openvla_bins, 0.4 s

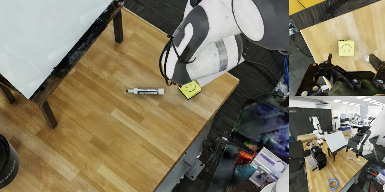R 139 -54 1250, 2 46 89, -84 49 -24, 88. Camera 1173, 0 -46 -89

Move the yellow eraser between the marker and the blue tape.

129 131 137 128 128 128 255
